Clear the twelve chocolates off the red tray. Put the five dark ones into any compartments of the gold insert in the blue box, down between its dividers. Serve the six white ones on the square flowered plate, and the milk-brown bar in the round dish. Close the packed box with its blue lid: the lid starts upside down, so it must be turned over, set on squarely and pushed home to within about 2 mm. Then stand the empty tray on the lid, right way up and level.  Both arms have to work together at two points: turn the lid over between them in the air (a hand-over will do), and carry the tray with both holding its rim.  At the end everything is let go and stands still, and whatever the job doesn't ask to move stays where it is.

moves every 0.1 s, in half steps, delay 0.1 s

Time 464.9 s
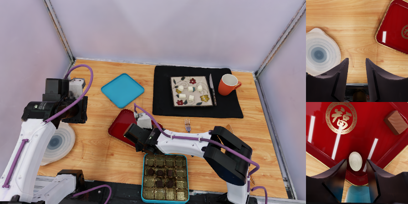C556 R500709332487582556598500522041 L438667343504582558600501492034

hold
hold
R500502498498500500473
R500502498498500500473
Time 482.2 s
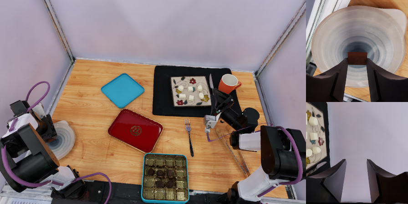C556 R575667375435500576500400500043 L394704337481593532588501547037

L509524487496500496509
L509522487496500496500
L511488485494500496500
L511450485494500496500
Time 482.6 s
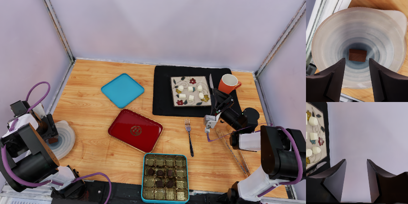C556 R575667375435500576500400500043 L394705336481593532588501547047

L524406506496498496500
L538372530498496498500
L574398563496490496491
L605444577489480491491
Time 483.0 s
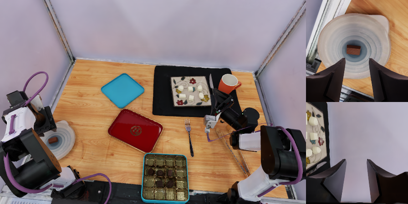C556 R575667375435500576500400500043 L397688344481591537590501544045

L624492586483472485493
L620516592481464485500
L607516599483460491493
L601508608488458497493
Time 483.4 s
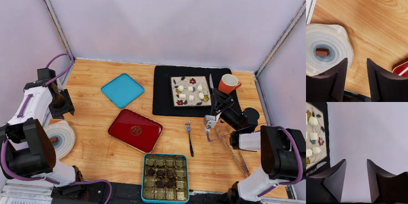C556 R575667375435500576500400500043 L419687362486594530588498547037

L599504612492458499489
L599506612492458499494
L599508608490460499489
L597510606488460499493
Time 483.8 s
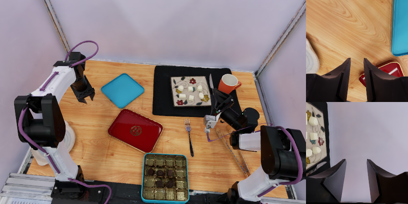C556 R575667375435500576500400500043 L437687383486595527582496557025

L582536587486464501495
L566564566486468503500
L531588522484474505500
L506594502486480505500
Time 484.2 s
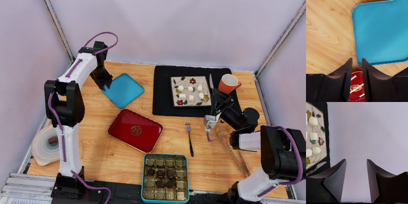C556 R575667375435500576500400500043 L452694399485596523575496566020

L489570491490486507500
L484550495496490506500
L484534499498492506500
L484528497496492506500
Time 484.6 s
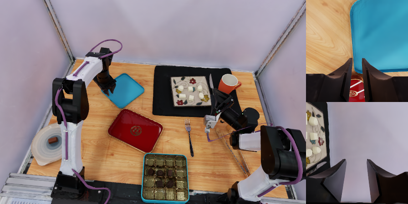C556 R575667375435500576500400500043 L453701399485597520573497568020

L484524493496494506500
L483522491494494506500
L483522491495494508500
L483520489495494508500
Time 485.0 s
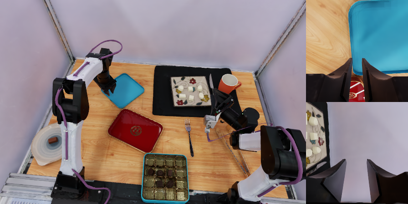C556 R575667375435500576500400500043 L453701399485597521572496569020

L483518489494494506500
L487514491494496504500
L494508494
hold
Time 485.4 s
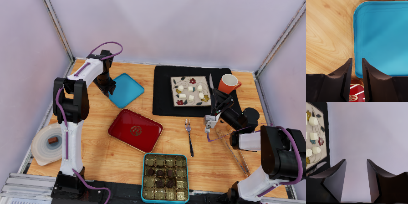C556 R575667375435500576500400500043 L451704398482597519571500570020

hold
L500496498
L500496498
L500496498
L500496498
L500496500
L502496500
L500496502
L500496502
L500496502
L502496504
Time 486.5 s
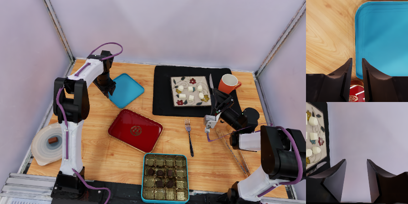C556 R575667375435500576500400500043 L451704398481597518571501570020

L500508504
L498520504
L498528502
L498538500
L498540500
L498536504
L498532506
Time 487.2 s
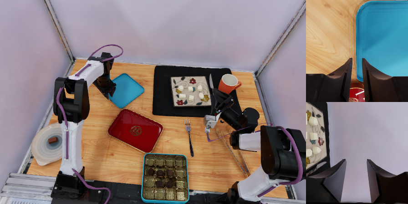C556 R575667375435500576500400500043 L451707398481597518571501570020

L498530504
L498526500
L498524500
L498522498
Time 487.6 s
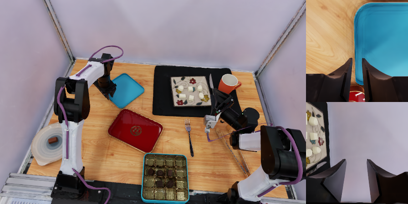C556 R575667375435500576500400500043 L451708398481596518571500570020

L496518500
L498518498
L498518498
L498516498
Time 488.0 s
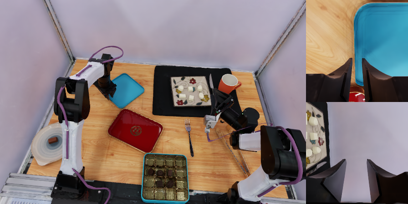C556 R575667375435500576500400500043 L451709398481596519571500570020

L498512500
L498506502
hold
hold
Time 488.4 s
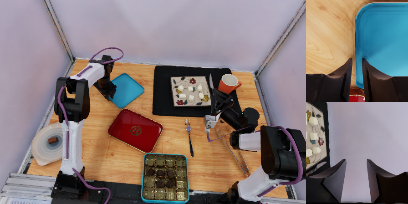C556 R575667375435500576500400500043 L451711398481597518571501570020

L498500502502500500481
L498500502502500500481
L498500498500500500488
L500502496
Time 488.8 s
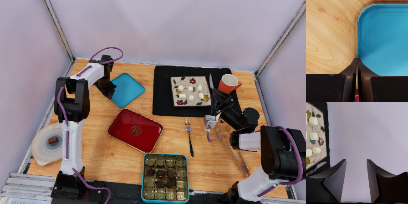C556 R575667375435500576500400500043 L451711399482596519571500570002

hold
L500502496
L500460496
L502420494
R467500490500490500500 L517376479498510500499
R436502478500482500500 L534334470502520500499
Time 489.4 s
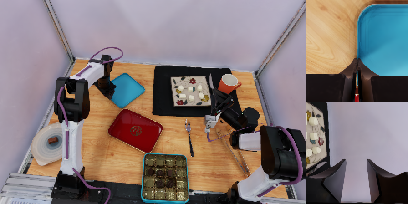C556 R575667375435500576500400500043 L450708397481597516571502570002

R402502466500472500500 L565328446506538500499
R381502458498466500500 L589330422508554499499
R375506450498464500500 L612344405508568497499
R378510448496464500500 L617370392504572498499
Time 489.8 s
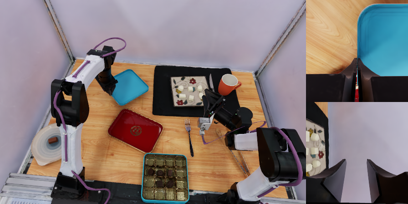C556 R560665372425499566500400498043 L460688390484596522583501555002

R380516448494466500500 L609390391500572498499
R380516448494466500500 L603400391498572498499
R391516453494468500500 L592406400498566498499
R401516458494472498500 L580410409500558496499
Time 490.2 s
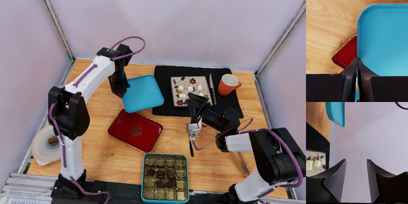C556 R541665365414499550501400499043 L476677375491596525597503523002

R438516474494482498500 L552426436502540496499
R465516488494490498500 L528438464504522494499
R488518499494496498500 L513446485506510494499
R492520501494498498500 L509450491507506491499
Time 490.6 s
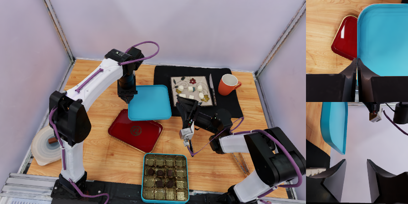C556 R534665361410498544501400498043 L482674367494597523600504508002

R494520502 L512450493507504491499
R494520502 L512452495507504491499
R496518502 L510456495507502491499
R496512500 L506466496508502493499
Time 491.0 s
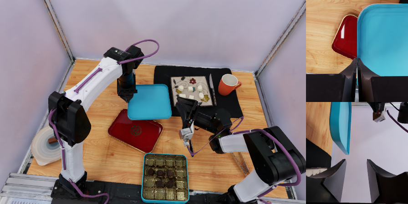C556 R534667362410500544500400500043 L482669368496597525600502507002

R496504498 L502484494
hold
L504510500
L504514502
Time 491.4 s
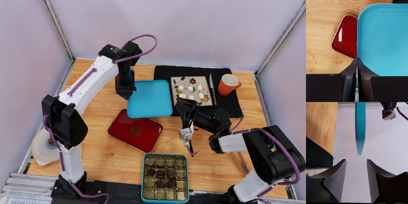C556 R533667362410500543500400501043 L482666367499596528600500507002

L504514502
L504512502
L502512502
L502512502
L500512502
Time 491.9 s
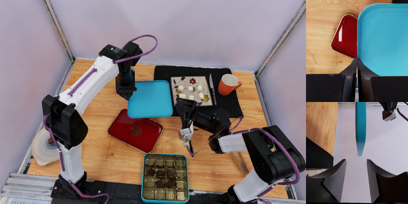C556 R533667362410500543500400501043 L483666367499596527600500506002

L500510502
L500506502
L500504502
hold
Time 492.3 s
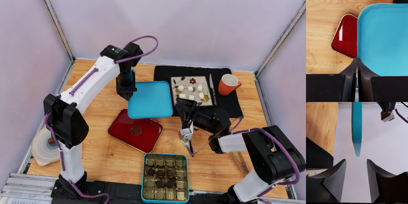C556 R533667362410500543500400501043 L483667367498596527600500506002

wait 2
R485498511
R467496520502500502500
R456496527502500502490
R456506531500504502490
R468508528498506500482
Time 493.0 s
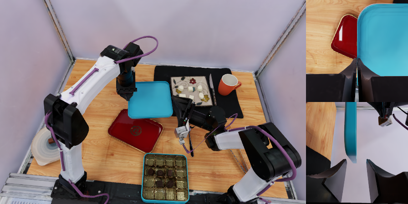C556 R526666364409499540501400499034 L483667367498596527600500506002

R476506526498506500489
R487504521498506500468
R495508516498506500476
R499506510500506500485
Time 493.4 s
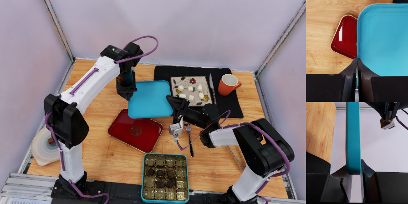C556 R523667366409500541500400501012 L483667367498596527600500506002

R501496508502504502489
R501496508502504502489 L500500496498500500514
R501496508502504502489 L500500496498500498513
R501496508 L500500496498500500512
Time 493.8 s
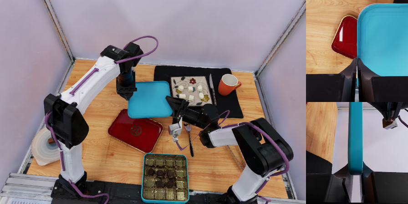C556 R522667366409500542500400501012 L483667367498596527600501506014

R503496508
R502494504
R502492502
R502490502
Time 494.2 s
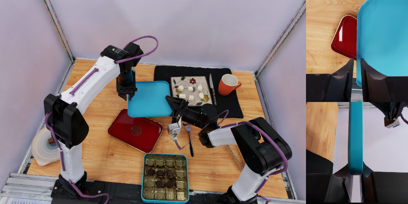C556 R523668367410501543500400502012 L483667367498596527600500506014

R502490500 L498494498498500500506
R500492500 L498490498498500500506
R500494500 L485462491502504500505
R500496500 L475434486506508498500
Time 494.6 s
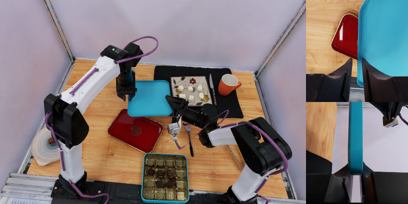C556 R522667367410500543501400501012 L482667366497597526600501506020

L434422464514520497500
L398416444522532497500
R502502496488498497490 L386422435524534496500
R506504496475496492490 L392428447526532496500
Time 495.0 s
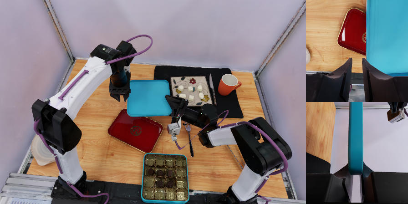C556 R522667367409499542501400500012 L471659358501596529600500496021

R507504486457490489490 L444456476520526497480
R509496477447484487490 L480488495512520499480
R514498465431478488490 L504504504506514500487
R515514453417474487490 L512504503506508498500
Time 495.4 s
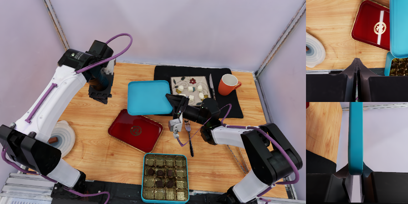C556 R523662367408508539498401515012 L464654353504594534599500487000

R518532435399472489490 L516498495508506497500
R519538419387470491490 L521494491510504497500
R522536402375470496490 L525492480512504495500
R523528390370472500490 L525488478514502495500
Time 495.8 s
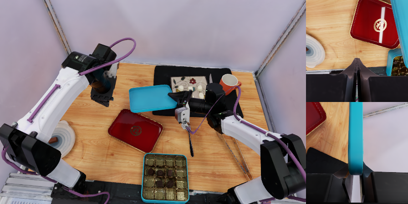C556 R525661364406524525491414551012 L466656350505594532598500483000

R526524374364476505490 L526488472514500495500
R527522362358480509490 L530488472514498495500
R526530352352486510490 L534494466514498495500
R528532348348492508490 L536496464514496497500
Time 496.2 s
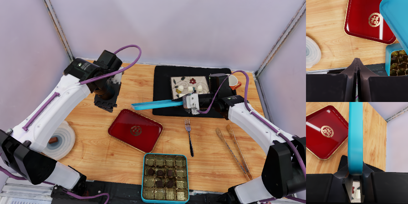C556 R529662354405531505489450586012 L471656343508594533598500478000

R528532342348500502490 L539496457514496497500
R530522340352504498490 L543494455514496495500
R530518340355508493490 L545496449514494495500
R528516344359510491490 L547498445514494495500
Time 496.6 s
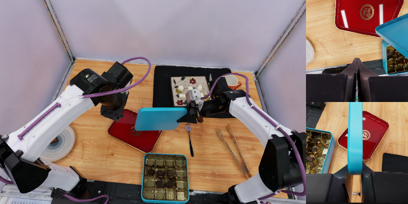C556 R534669337407535489491508599012 L478657333509594534596500473000

R528516348361512489490 L550498441516494493500
R526518348365512487490 L552500438516492493500
R528522348367512485490 L554502436514492493500
R526518352371512484490 L556500436514492493500
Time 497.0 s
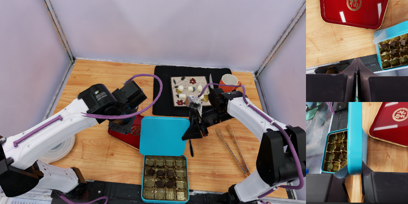C556 R538675320410535475499557582012 L487658320512592536595500468000

R525512364381512484490 L556502436514490493500
R524506374389512481490 L556506434512490495500
R523498386401510482490 L554510436512490497500
R521494396407508482490 L554510438512490499500
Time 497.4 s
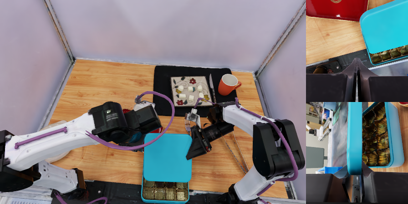C556 R542681304412530463509586550012 L497660307516591538593499463000

R518488411417508485490 L552504442512490497500
R515484421425508487490 L551496449512490493500
R510478435437508490490 L547490457511488491500
R509472447447506493490 L544490463511490491500
